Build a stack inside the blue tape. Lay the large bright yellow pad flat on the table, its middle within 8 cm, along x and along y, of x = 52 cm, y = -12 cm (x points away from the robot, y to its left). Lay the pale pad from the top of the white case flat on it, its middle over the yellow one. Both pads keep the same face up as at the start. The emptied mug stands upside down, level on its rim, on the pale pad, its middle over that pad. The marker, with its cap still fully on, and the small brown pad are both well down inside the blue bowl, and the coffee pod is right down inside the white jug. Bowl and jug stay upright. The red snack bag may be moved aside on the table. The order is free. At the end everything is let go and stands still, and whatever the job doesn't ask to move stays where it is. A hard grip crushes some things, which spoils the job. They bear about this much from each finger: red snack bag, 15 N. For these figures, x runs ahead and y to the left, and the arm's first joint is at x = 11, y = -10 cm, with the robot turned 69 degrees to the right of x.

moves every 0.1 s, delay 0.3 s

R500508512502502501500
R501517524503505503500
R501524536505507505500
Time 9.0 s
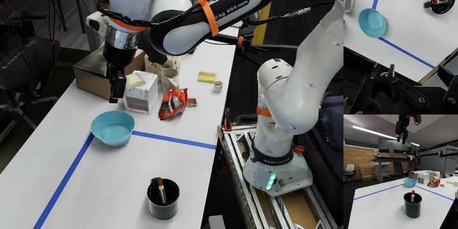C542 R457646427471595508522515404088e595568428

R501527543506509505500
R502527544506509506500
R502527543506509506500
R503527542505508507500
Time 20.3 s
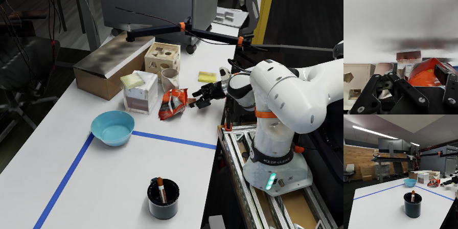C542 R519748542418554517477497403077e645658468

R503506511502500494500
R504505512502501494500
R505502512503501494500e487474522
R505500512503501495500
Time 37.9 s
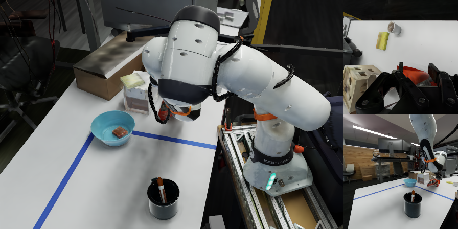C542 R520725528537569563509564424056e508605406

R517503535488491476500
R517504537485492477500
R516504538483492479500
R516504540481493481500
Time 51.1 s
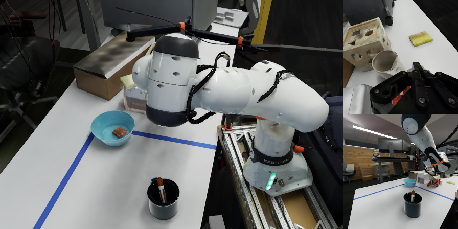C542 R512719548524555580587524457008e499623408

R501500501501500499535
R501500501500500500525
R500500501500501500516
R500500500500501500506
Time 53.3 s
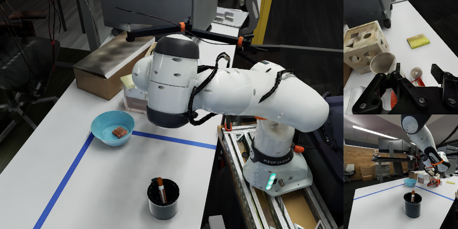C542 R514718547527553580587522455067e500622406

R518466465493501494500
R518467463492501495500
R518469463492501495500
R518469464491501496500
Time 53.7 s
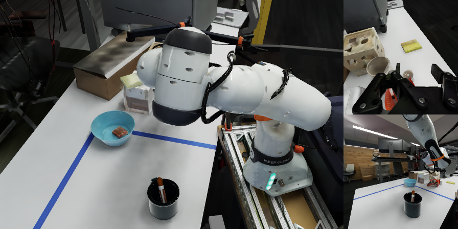C542 R518709541532552579587518453067e506613399

R517469466491501496500
R516469468490501497500
R516469470489501497500
R515469474489501498500
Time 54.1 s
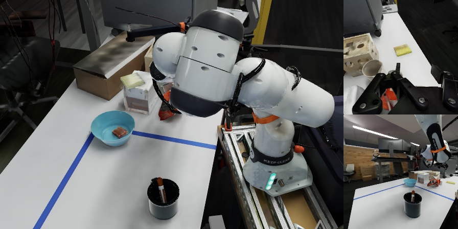C542 R522697532537552577586512450067e519600391

R514468476488501499500
R512467480488501500500e563467498
R511465482488502501500e560474497
R509464486487502502500
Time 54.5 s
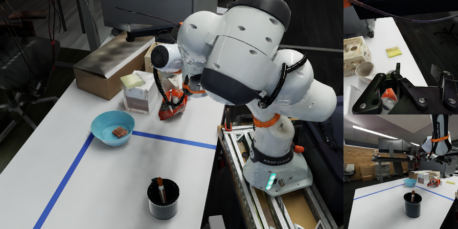C542 R528685525543555572585504447067e536588386

R508462489487502503500
R506458495487502505500
R504454500487502506500
R503452508486503508500
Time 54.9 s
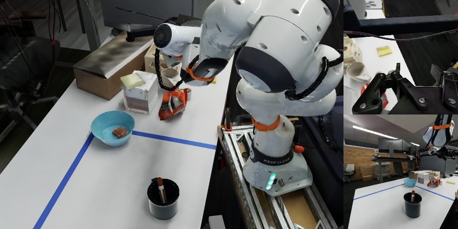C542 R535675519547561563582496443067e553581384

R502450515485503510500
R500455525484503513500
R497462534483503516500
R493473543483504518500
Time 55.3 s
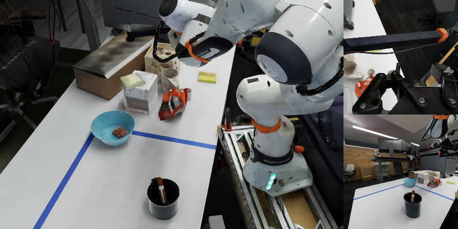C542 R541664518549571551579489439067e562578386

R491481550483504519500
R488490556484504521500e492478573
R486495558485504522500e493482576
R484500557487504524500
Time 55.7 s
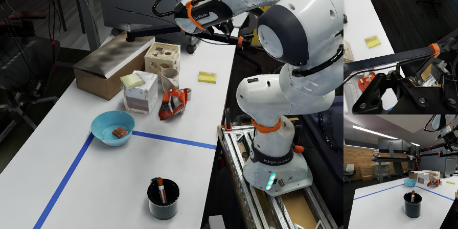C542 R545655524542584534576488436067e564573395

R482502554488504525500
R480506549490504526500
R481509546492504527500e507498556
R480514541494504528500e506500549
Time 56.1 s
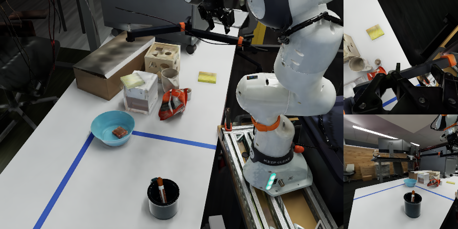C542 R545658536526595516574491433067e563568414

R481516538496504527500
R480516537498504527500
R480517537500505527500
R481520537501506526500
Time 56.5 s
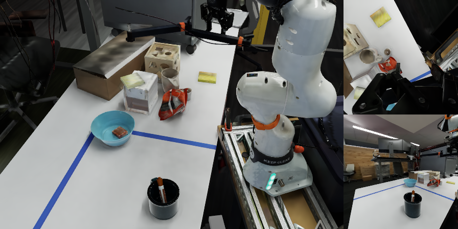C542 R542667544501600501570499428067e565566431

R484523537501507526500
R486526537501508524500
R487527536500510522500
R489528535500511519500
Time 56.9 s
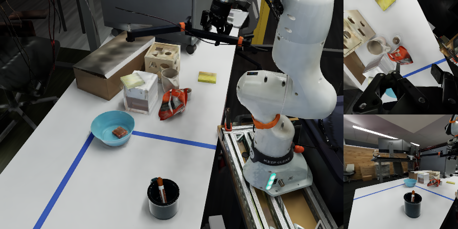C542 R537678547475597492563510423067e570568443

R489529535499512517500e529518543
R491530533499512514500e530520542
R491530532498513512500
R491530531497515509500
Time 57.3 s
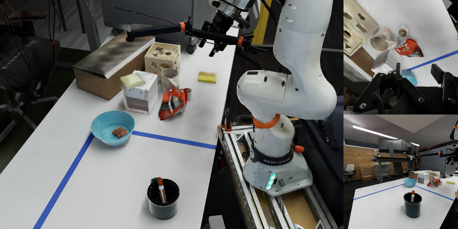C542 R533690549454588487552514416067e575571455

R490532530497516507500
R490533528496516505500
R491534527495517503500
R494521528499513502500
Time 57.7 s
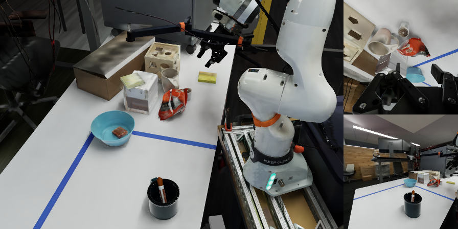C542 R530703550443580483542511410067e583577467

R495519528499512501500e513518520
R497517528500512500500e511517517
R498516528500511499500
R501510527502509499500
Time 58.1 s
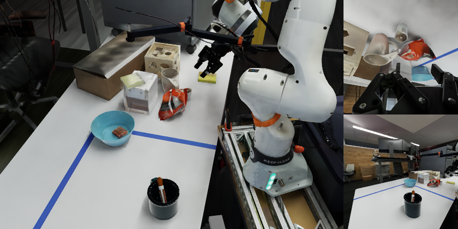C542 R527715549437575481531502405067e588584476

R501508528504507498500
R501506528505506498500
R501505527506505497500
R501504527506505497500
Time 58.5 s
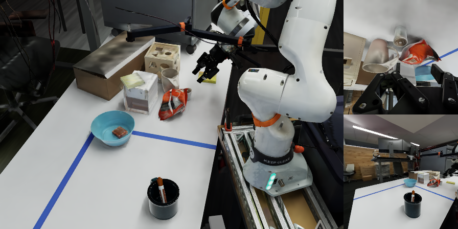C542 R524722549435573481524496403067e590589481

R501503527506505497500
R501503527507504497500
R501503527507504497500
R502503526507504497500
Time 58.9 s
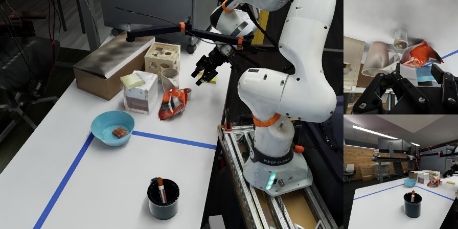C542 R523725549434572481523495403067e591592483

R503500527507504497500e503503502
R504498527507504497500e502502501
R506495527507504496500
R508494527507504496500
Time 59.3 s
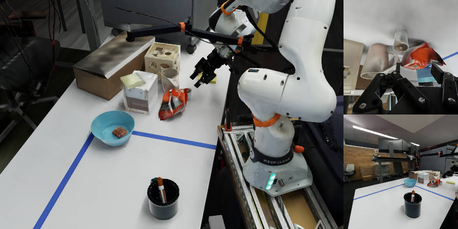C542 R522728549433572481522494403067e592593485

R509494527507503496500
R509494526507503496500
R508494521506502497500
R506496513504502498500
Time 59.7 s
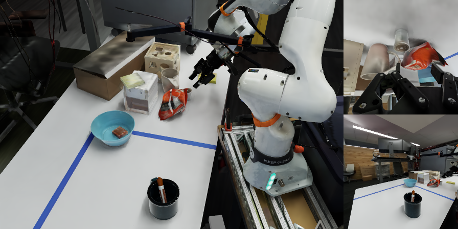C542 R521728549433572482521494402067e592594486

R504497506
R502499501
R501499498
R500499498
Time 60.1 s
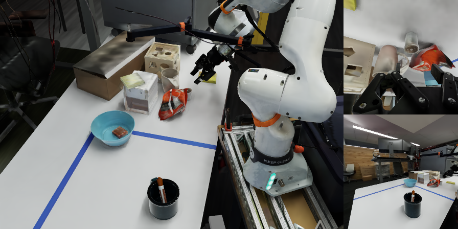C542 R523727555434574487518499402067e592594485

R500499497
R501499498
R501499498
R501499498
R501499497
R501500497
R501500498
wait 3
